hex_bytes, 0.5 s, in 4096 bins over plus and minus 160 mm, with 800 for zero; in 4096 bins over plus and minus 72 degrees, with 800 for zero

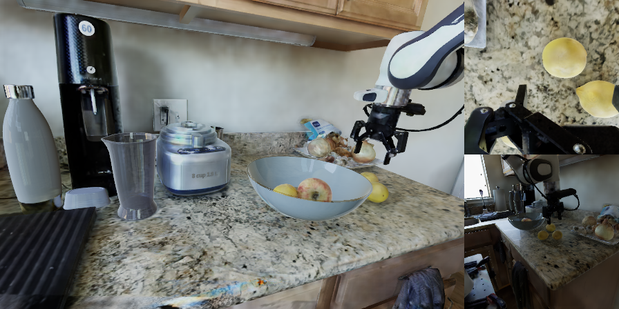R 440 201 671, -1 100 8, 49 7 -87, 88. Camera 307, 2 30 95, 100 -6 0

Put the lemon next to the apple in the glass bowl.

86880A8598028027FB00B
